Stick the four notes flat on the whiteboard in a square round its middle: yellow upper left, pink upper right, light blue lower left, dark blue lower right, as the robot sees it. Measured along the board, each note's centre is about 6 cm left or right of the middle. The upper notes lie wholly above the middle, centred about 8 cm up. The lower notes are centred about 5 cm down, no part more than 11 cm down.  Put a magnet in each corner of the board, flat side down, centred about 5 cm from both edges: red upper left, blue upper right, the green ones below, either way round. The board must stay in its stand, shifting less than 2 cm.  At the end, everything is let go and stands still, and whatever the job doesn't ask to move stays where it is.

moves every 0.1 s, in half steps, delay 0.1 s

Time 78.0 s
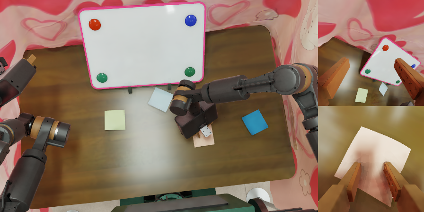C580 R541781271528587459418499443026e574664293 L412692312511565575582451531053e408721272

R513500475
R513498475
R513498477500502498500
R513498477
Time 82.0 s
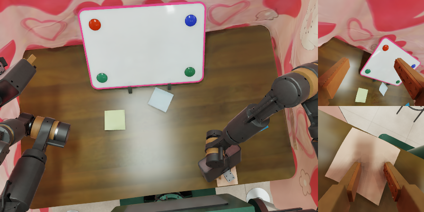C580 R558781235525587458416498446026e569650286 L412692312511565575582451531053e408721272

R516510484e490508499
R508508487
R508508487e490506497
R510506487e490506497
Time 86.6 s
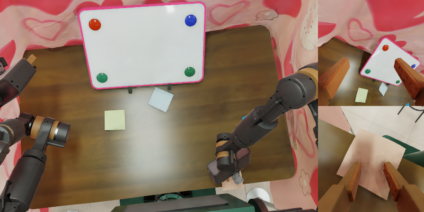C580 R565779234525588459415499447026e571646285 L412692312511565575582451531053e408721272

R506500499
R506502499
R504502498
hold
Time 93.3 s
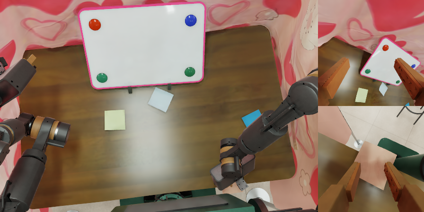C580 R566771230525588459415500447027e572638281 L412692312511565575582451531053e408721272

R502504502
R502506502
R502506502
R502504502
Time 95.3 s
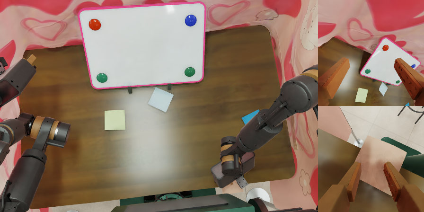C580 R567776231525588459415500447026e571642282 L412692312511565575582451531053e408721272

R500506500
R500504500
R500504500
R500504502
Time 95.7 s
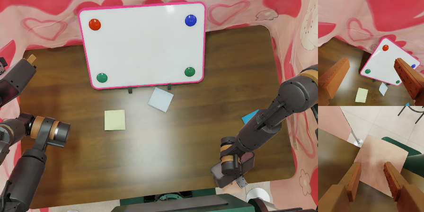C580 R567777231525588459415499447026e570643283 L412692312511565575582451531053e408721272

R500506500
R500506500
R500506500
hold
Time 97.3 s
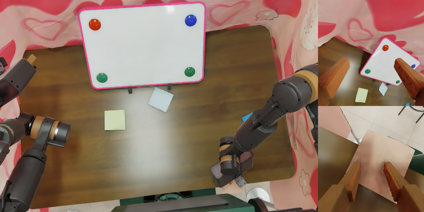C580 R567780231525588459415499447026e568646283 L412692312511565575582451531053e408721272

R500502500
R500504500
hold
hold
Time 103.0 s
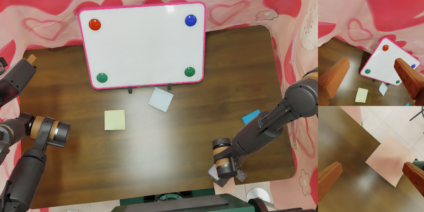C580 R565772239532591473440497420072e570638279 L412692312511565575582451531053e408721272

R523508543502450504500e493496493
R523508547502446504500e493496493
R521508549502442504500e495494493
R518506552500438504500e495494491
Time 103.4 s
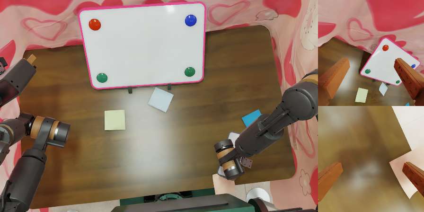C580 R570774249536592489479496402072e569637278 L412692312511565575582451531053e408721272

R516504552500436502500e495494491
R514502554500432500500e493494491
R510500552496428500500e493494489
R508500549496426498500e493494489
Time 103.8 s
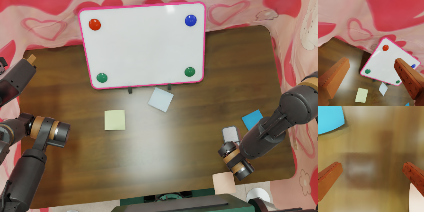C580 R573774261537593507532495405072e567636276 L412692312511565575582451531053e408721272

R502498549497424494500e491496491
R499496544495424491500e491496491
R493498540495422491500e493494489
R494496536495420489500e491494489
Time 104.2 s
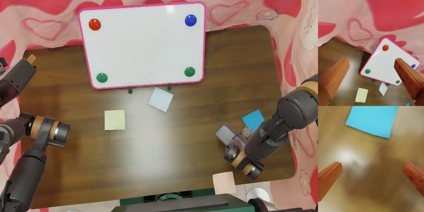C580 R572774271531592525580489441072e566635274 L412692312511565575582451531053e408721272

R489496529493420487500e493494489
R487496523493420487500e493494489
R484496516494418485500e493494489
R485494510494420483500e493494489
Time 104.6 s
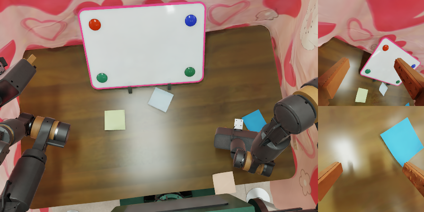C580 R569773276520591537597478501072e564634271 L412692312511565575582451531053e408721272

R483496504494422483500e493494489
R484496498496420483500e491496489
R485498490494422483500e493496489
R486498484494424483500e493496489
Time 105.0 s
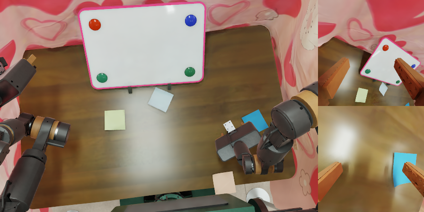C580 R565772275506591542574468559072e562633269 L412692312511565575582451531053e408721272

R486498478496424483500e493496489
R489498473496424483500e491498489
R494498469496428483500e493496489
R496498465496432485500e493498491
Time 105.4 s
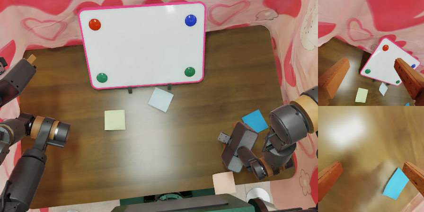C580 R562772269494592538524464590072e561632267 L412692312511565575582451531053e408721272

R496498461495434487500e493498491
R498498462497436488500e493498491
R503498460497440490500e493498491
R505496458497442492500e495498491
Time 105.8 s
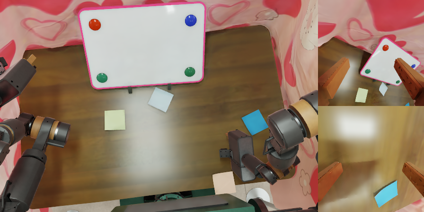C580 R562772260485594530474467591072e560632265 L412692312511565575582451531053e408721272

R505496458497444492500e497496494
R507496459497450494500e497496494
R508496463497454494500e497496494
R508496463497456494500e499496494
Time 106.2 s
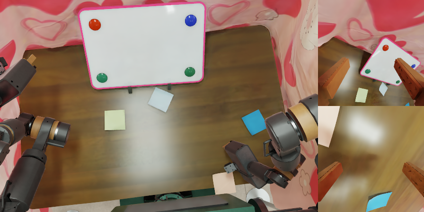C580 R563771250480596520438472573072e559631263 L412692312511565575582451531053e408721272

R508494467496462498500e497498494
R509496471496468498500e497498494
R509496477498472498500e498500496
R506496479498476498500e498498498
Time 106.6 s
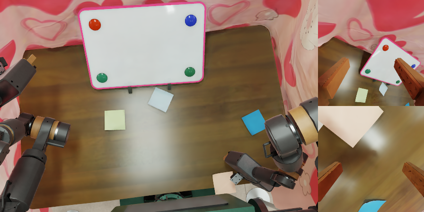C580 R565770243478597512420475555072e558631262 L412692312511565575582451531053e408721272

R506496483498482498500e498498498
R503498488500488500500e498500498
R500500496500492500500e498502500
Re500498500
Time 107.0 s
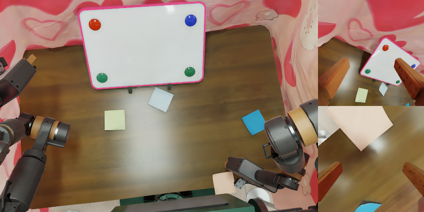C580 R566769240478597508414477546072e558631262 L412692312511565575582451531053e408721272

hold
hold
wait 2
R500502498500494502500e495510506
R499512490499480506500e490532521
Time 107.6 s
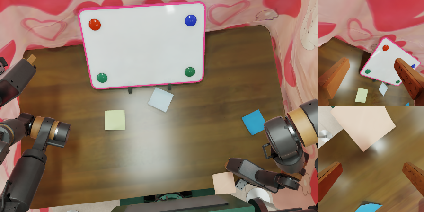C580 R566769240477597508414476544072e557633263 L412692312511565575582451531053e408721272

R499522478497462510500e482562536
R498524462494450515500e477582542
R500522448494446519500e475598543
R505518436492446521500e476604537
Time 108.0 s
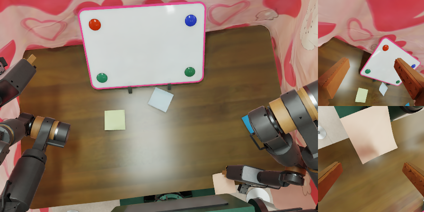C580 R565774233465593495407465512072e553647270 L412692312511565575582451531053e408721272

R503506436491450523500e479596526
R504500444492462519500e484578516
R504500466495480511500e491550509
R503500488498494504500e498520504
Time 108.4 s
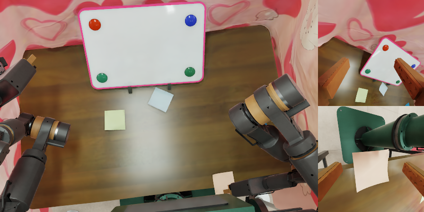C580 R565774222455587478413452488072e550662274 L412692312511565575582451531053e408721272

hold
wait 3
R498502500
R496504500
R496504500500500502500
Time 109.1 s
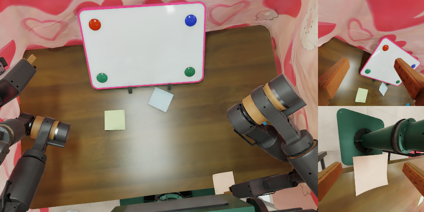C580 R565774221455587477413452488072e549664275 L412692312511565575582451531053e408721272

R496506500e503516508
R498506498
R496504498500500502500
R496504500
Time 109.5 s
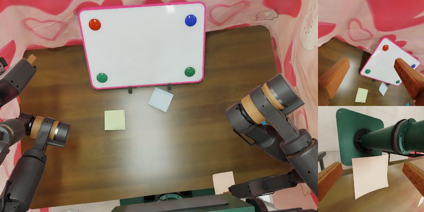C580 R565775221454586477414451488072e549666275 L412692312511565575582451531053e408721272

R498504500
R498506500
R496506500
R496504500
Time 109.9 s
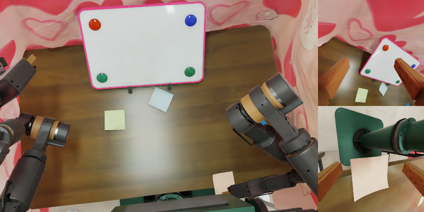C580 R564776221454586477414451488072e549667275 L412692312511565575582451531053e408721272

R496504500
R498504500
R498506500e500512502
R496506500
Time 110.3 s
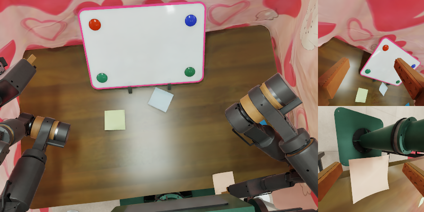C580 R563777221454586477414451488072e549668275 L412692312511565575582451531053e408721272

R496504500
hold
R498504500
R496504500
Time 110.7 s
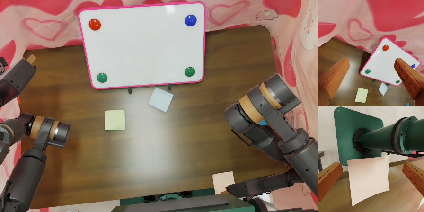C580 R563778221454586477414451488072e549668275 L412692312511565575582451531053e408721272

R494504497
R496504500
R496504500
R496506500
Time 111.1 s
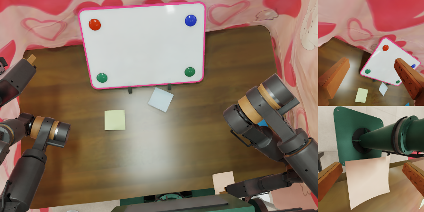C580 R562779221454586477414451488072e548669275 L412692312511565575582451531053e408721272

R496506500
R496504500
R496504500
R496504500
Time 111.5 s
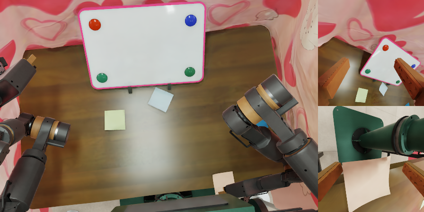C580 R561780221454586477414451488072e548669275 L412692312511565575582451531053e408721272

R496504500
R496504500
R496504500
R496504500
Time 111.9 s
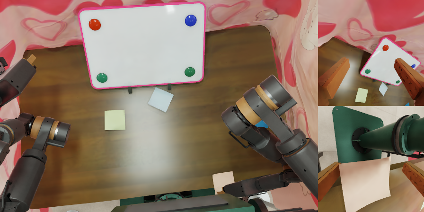C580 R561781221454586477414451488072e547669274 L412692312511565575582451531053e408721272

R494504499
R494504499
R496504500
R496504498e498510502
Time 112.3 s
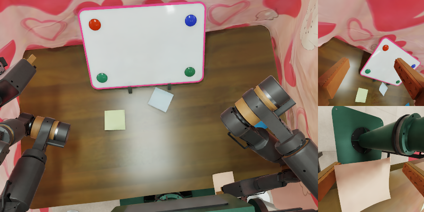C580 R560782221454586477414451488072e547669274 L412692312511565575582451531053e408721272

R496504498
R496504500
R496504500
R496504500
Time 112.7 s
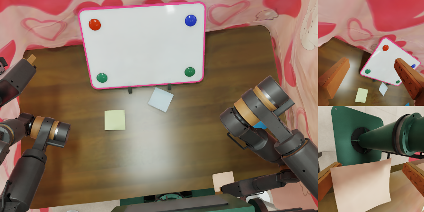C580 R559782220454586477414451488072e547670274 L412692312511565575582451531053e408721272

R496504500
R496504500
R496504500
R496504500
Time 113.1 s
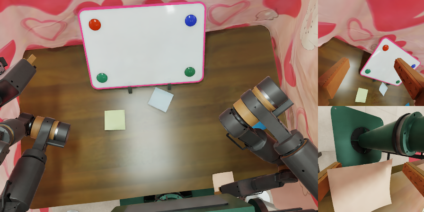C580 R558783220454586477414451488072e546670273 L412692312511565575582451531053e408721272

R496506500
R496506500
R496504500
hold
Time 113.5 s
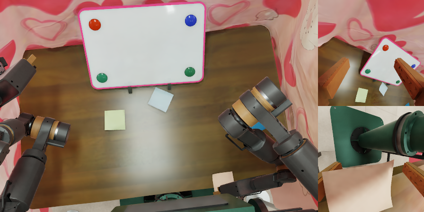C580 R558784220454586477414451488072e546671273 L412692312511565575582451531053e408721272

R498504500
R498506500500502496500
R498506500
R498504498502500496500
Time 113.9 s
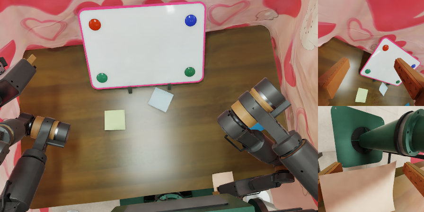C580 R557785220455587478413452488072e545670272 L412692312511565575582451531053e408721272

R500504500501500494500
R500504500501498492500
R502502500503500488500
R504502500502500486500
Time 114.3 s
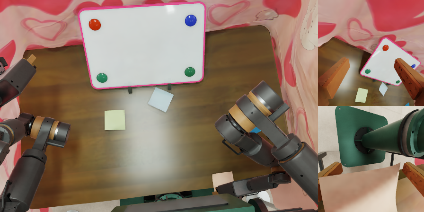C580 R558786220462590479410459488072e543666268 L412692312511565575582451531053e408721272

R504500500502500486500
R504498502503500488500
R500498502501498494500
R498498500500500498490
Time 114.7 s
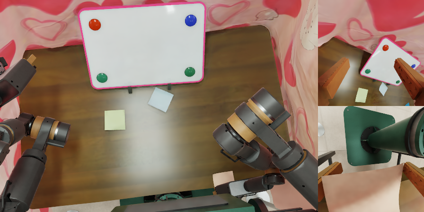C580 R559786220470593480406467487072e541660264 L412692312511565575582451531053e408721272

R498500500500500500490
R500500500500500500493
R498500502500500500493
R500500500500500500493
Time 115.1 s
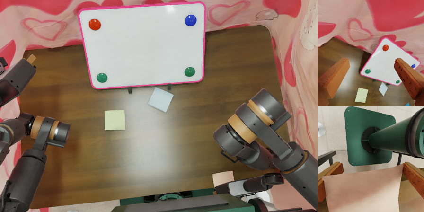C580 R559786220470593480406467487069e541659263 L412692312511565575582451531053e408721272

hold
hold
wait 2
R500496500
R500490500
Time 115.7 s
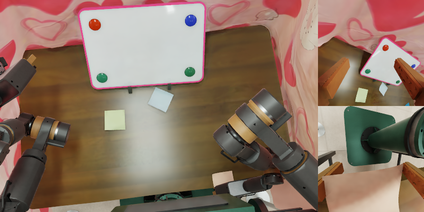C580 R559786220470593480407467487069e541658263 L412692312511565575582451531053e408721272

R500484500
R498482500
R498468500
R500454502
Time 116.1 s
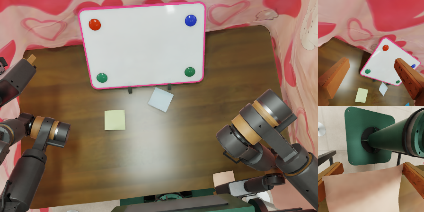C580 R559781220470593480406467487069e544649261 L412692312511565575582451531053e408721272

R500428504
R498404504
R493440507
R495486506
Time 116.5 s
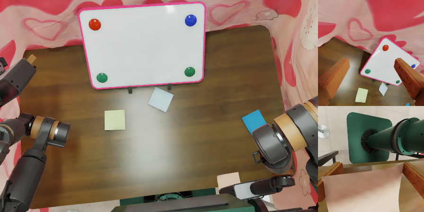C580 R558766220470593480407467487069e554632259 L412692312511565575582451531053e408721272

hold
hold
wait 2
R494504515502502502490e498500498
R479512558509508505490e495500493
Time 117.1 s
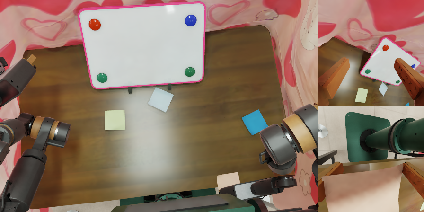C580 R558766221469593481407466488069e555630258 L412692312511565575582451531053e408721272

R463520611517512508490e489502489
R446518653523514513490e484504484
R433506681528514519490e478508479
R423488693528512523490e476510477
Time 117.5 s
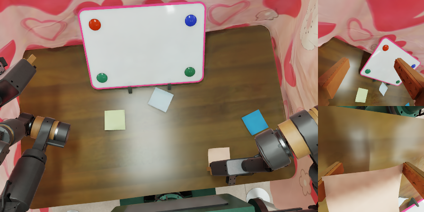C580 R546769252458591500410458492069e552631255 L412692312511565575582451531053e408721272

R418468688526508523490e476510477
R416450670522502523490e479508475
R417438645518500520490e480508478
R426438614516498518490e484506480
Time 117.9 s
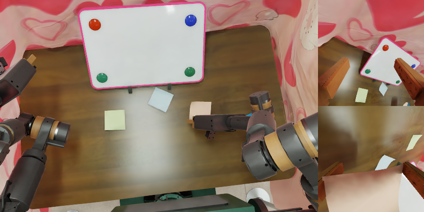C580 R528760290443581516418444488069e548633251 L412692312511565575582451531053e408721272

R443450578511496513490e487508486
R467470542505496507490e493504491
R488490515e496502496
hold
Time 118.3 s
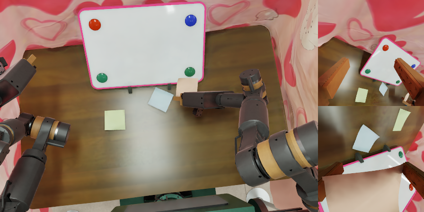C580 R520752301437576519422440483069e546634249 L412692312511565575582451531053e408721272

hold
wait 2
R499498506e500500500
R494492521e500504504
R487486545500500502490e499510510
